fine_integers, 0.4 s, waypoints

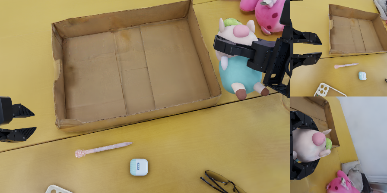R 541 -272 174, 79 16 -59, -1 -96 -28, 84. L 445 263 135, 31 -35 -88, -94 3 -34, 27. Camera 158 40 761, 42 -10 -90, -22 -97 0
54059,-27221,17439,-25862,1978,-12725,8353,44484,26329,13480,20485,-22537,7544,2703

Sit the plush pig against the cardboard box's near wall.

45207,-13961,19319,-22393,-321,-17581,7306,44493,26348,13472,20489,-22545,7537,2832
